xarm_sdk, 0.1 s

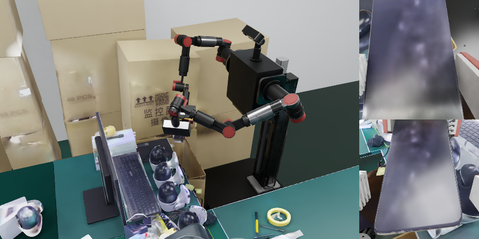R 438 6 237, 43 78 -45, 88 -47 1, 70. L 475 76 246, -25 -42 -87, -87 50 0, 56. Camera 957 1411 1335, -28 -78 -56, -94 34 0
right.set_servo_cartesian([438.2, 6.4, 236.9, 178.9, -63.3, 62.8])
right.set_gripper_position(850)
left.set_servo_cartesian([475.4, 75.7, 246.2, 179.8, -29.1, -119.8])
left.set_gripper_position(682)

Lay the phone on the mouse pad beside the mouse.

right.set_servo_cartesian([446.2, 21.7, 232.8, 178.8, -63.3, 63.0])
left.set_servo_cartesian([475.5, 75.7, 246.2, 179.8, -29.1, -119.7])
left.set_gripper_position(180)
